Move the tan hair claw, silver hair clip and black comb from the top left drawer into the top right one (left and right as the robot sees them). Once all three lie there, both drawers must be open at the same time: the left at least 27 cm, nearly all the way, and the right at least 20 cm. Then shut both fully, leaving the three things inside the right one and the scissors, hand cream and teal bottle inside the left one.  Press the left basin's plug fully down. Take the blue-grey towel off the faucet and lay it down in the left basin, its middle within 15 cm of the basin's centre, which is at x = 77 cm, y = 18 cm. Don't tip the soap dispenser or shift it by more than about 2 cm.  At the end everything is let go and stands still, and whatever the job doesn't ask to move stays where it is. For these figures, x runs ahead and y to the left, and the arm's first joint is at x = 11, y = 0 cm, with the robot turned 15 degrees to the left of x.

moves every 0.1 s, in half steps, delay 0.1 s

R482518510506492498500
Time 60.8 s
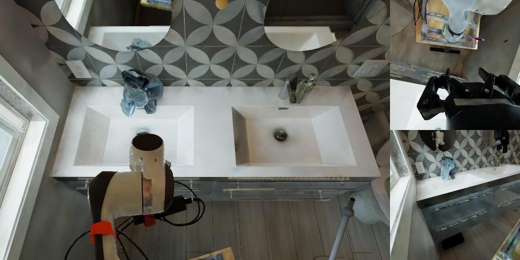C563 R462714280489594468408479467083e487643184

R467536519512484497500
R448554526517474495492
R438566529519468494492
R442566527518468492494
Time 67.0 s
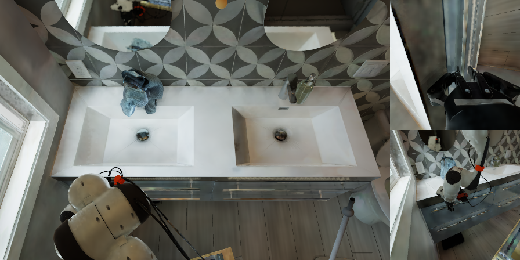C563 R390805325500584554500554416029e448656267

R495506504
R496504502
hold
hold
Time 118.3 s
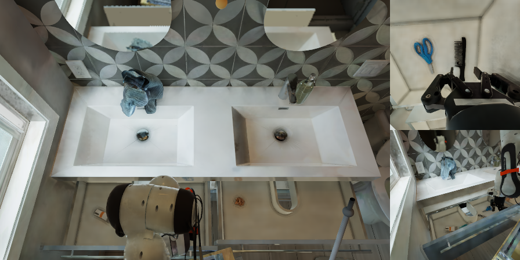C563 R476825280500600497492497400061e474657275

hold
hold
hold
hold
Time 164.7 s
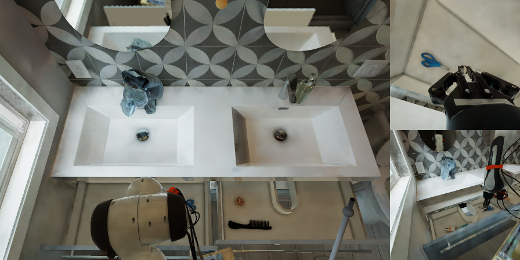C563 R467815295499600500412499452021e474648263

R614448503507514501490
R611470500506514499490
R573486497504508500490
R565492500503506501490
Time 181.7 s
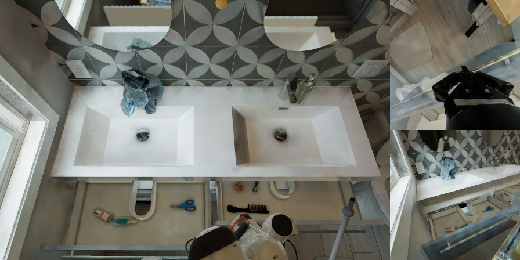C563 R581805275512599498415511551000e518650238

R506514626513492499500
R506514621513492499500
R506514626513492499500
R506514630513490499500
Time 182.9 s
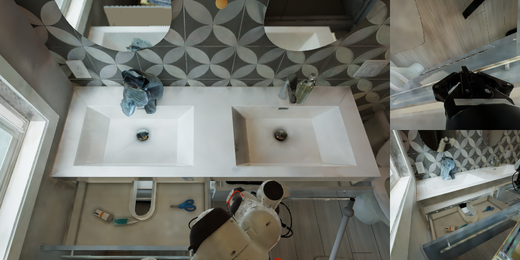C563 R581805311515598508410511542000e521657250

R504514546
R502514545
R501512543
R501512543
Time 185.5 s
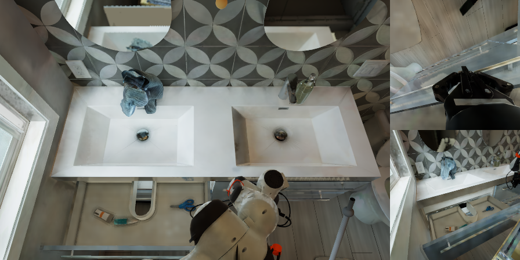C563 R581808319513599507410509542000e521660255

R440496421494494502500
R424490409492494501500
R409482415492494501500
R400476428491494499500
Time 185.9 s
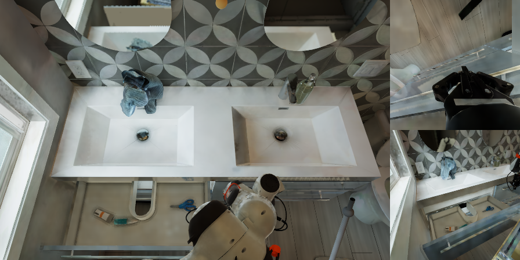C563 R574810313511599505409508540000e519658255

R392472440491494499500
R413474450493498499500
R412474453495498498500
R412476451495500498500
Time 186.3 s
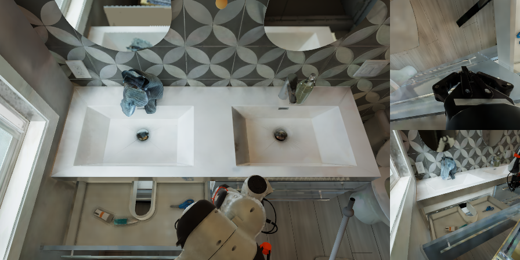C563 R561809310510600502407509535000e513654255

R402478448493500499500
R419480452495500498500
R416478456495500498500
R412478457495500498500
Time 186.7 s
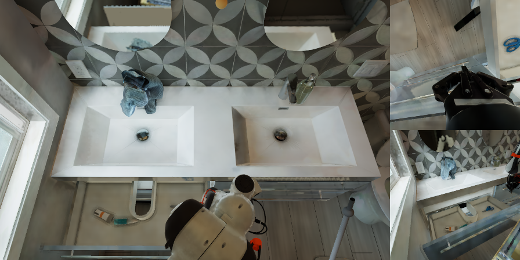C563 R549808308509600499406509532000e507651255

R403478457493500499500
R419480458
R417480459495500498500
R415478458493500499500
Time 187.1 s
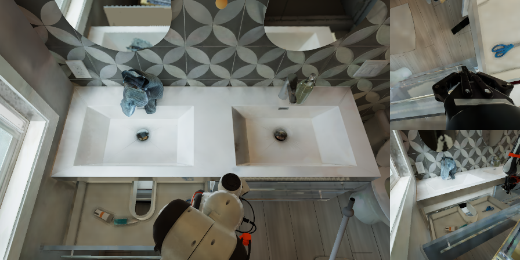C563 R536808307509600496405510530000e501648255

R406480458493500499500
R424480459493502499500
R419478458493502499500
R417478459491500499500
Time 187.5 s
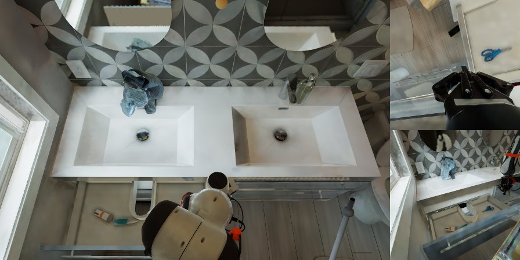C563 R524807307508599494404510528000e496646255

R407478459489500500500
R423480461491500499500
R421478462491500499500
R418480461491502499500
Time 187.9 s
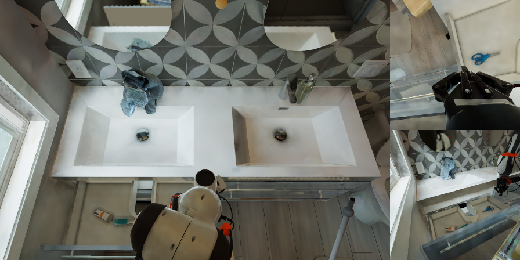C563 R512807307508599492404510525000e492645255

R408480459490502498500
R426480460493502499500
R423480461493502499500
R422480459491502499500
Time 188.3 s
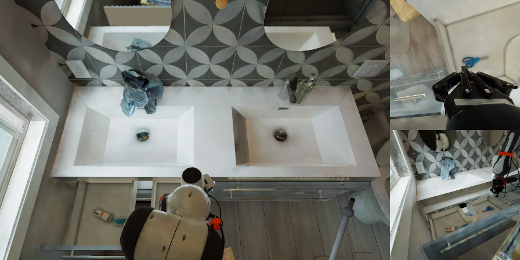C563 R500806306507599489403509522000e487644255

R413480459490502498500
R431482460490502498500
R429482461490502498500
R429482461490502498500
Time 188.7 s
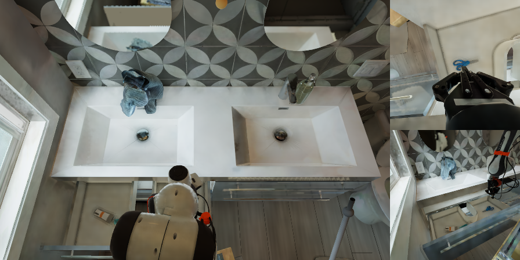C563 R487805306506599486402509519000e483643254

R421482462490502498500
R439482463492502497500
R438482466492502497500
R438480466491502495500
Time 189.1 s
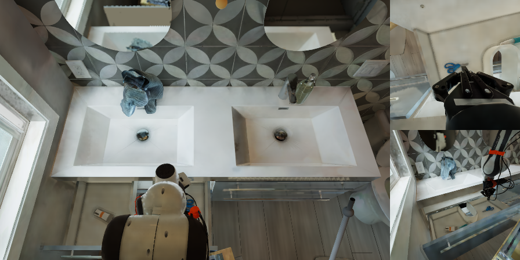C563 R474805305505598483402508517000e479643255

R427480466491502495500e459488476
R445482469491502495500
R443480468491502495500
R445478467491502495500
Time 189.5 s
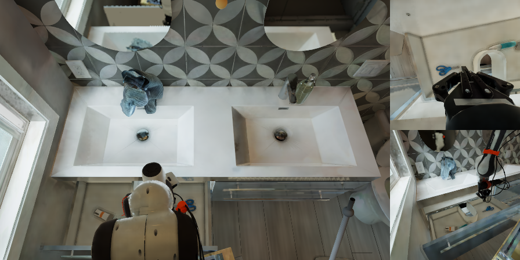C563 R461804303505598480401508514000e475643255

R438478466491502495500
R451480467493502494500
R448478464493502494500
R446476460493500494500
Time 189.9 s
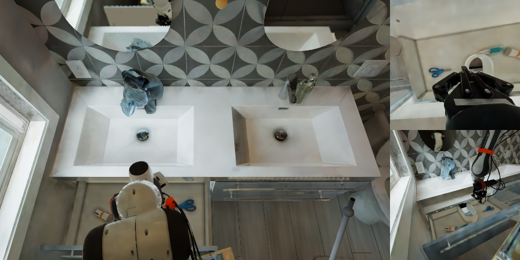C563 R450803302505597477401508512000e471642254

R436474458493498494500
R456476462495500493500
R455474461497498493500
R454470459498496490500
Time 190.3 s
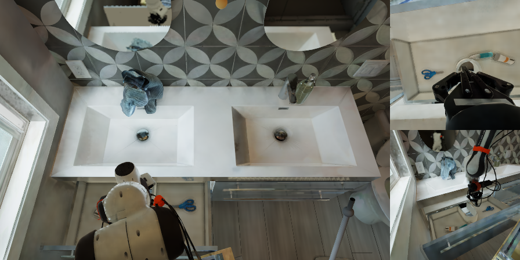C563 R438801299505597476401508508000e467642253

R445468454500494489500
R461472460500496489500
R461470456500496489500
R463468455500494489500
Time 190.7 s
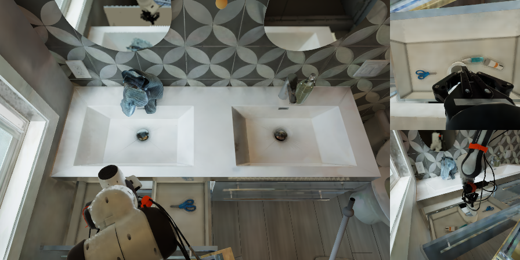C563 R426798294508597476400509502000e464642251

R455466452502492488500
R471470458502496490500
R470468456502496490500
R470466454502494488500
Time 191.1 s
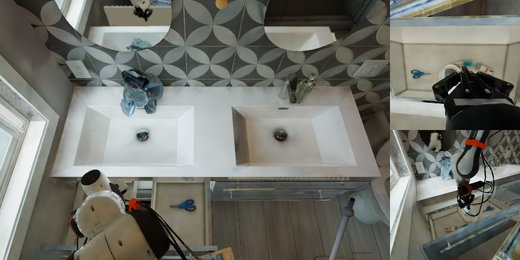C563 R415795289510597477401509495000e461641248

R462462451503494488500
R474468459503496488500
R473468457503496488500
R473468457503494488500
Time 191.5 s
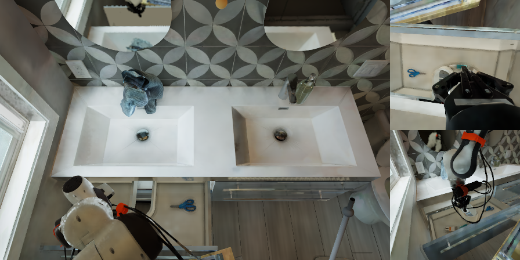C563 R405791283513597478401511489000e458640245

R465466454503494488500
R478472464504496490500
R482474453504494490500
R487476445503494488500
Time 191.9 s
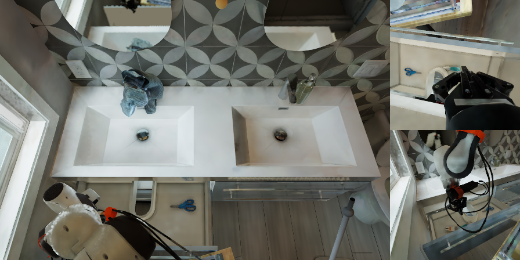C563 R395788277515597479402512483000e456640243

R484476433505492487500
R495478448506496489500
R505482441506494489500
R517486434506494489500
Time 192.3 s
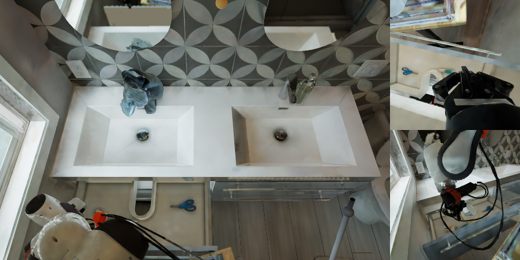C563 R388786267518596481404513476000e454640240

R521488422507492486500
R528490438508496488500
R535494435510496487500
R541498433510494487500
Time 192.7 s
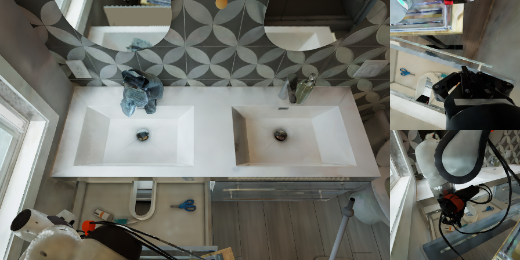C563 R384785255521596482406515470000e452639237

R541500424510492487500
R542500441511496489500
R543524453511498489500
R542548467511500491500
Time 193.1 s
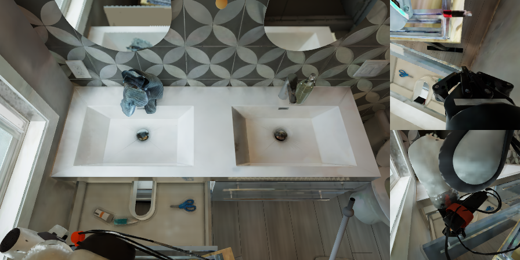C563 R383785243524596483408517464000e451639234

R540568472511500491500
R535564481508500494500
R531568491504502494500e469522544
R531564506505504496500e469524544
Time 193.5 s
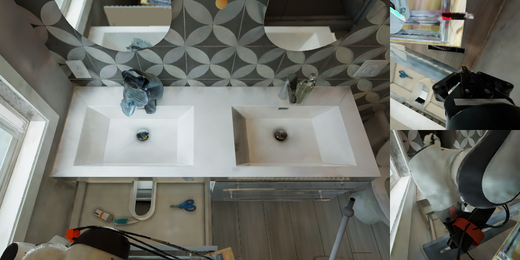C563 R385792237526596486409519462000e448641237

R530562513505504496500
R528554514505504496500
R525546513505504496500
R521538513505504496500
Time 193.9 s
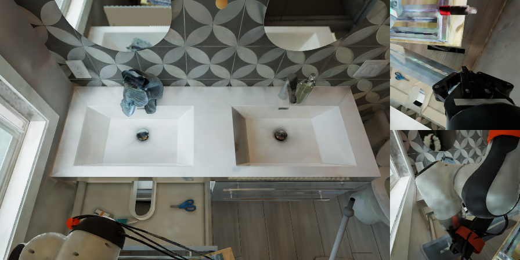C563 R386800238527595486409520462000e443644243

R519532514506504498500
R518530512506504498500
R521528513506504498500
R520528511507504497500
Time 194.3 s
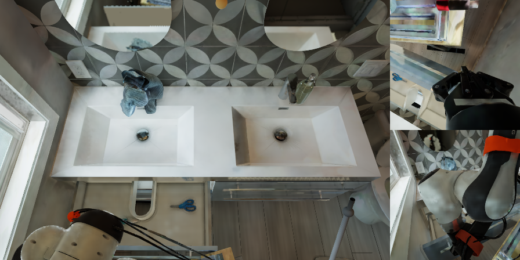C563 R386804238527595486409520463000e441647247

R520522511506504498500
R520516511506504498500
R520512511506504498500
R521508513507502497500
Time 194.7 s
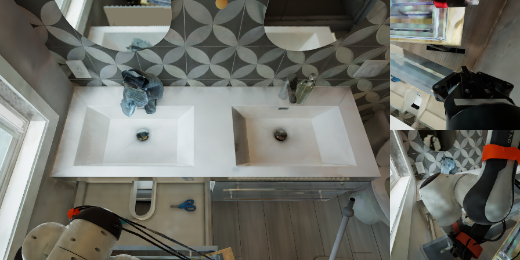C563 R386805238527595485409520463000e440648248

R521506513507502497500
R523506512507502497500
R521504508
R519504505
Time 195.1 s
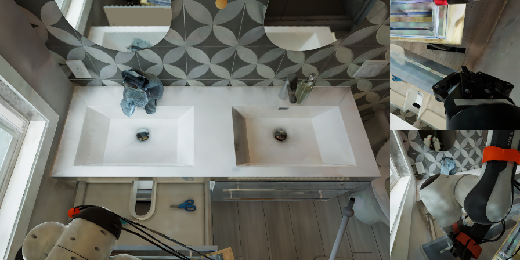C563 R387806239527595487409521464000e439648248

R513502501
R507500501
hold
R501496502
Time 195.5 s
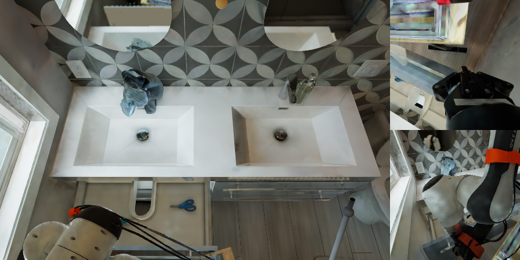C563 R388807239528595488409522465000e439648248

R499496503
R501496502
R501496502
R501496502
R501496502
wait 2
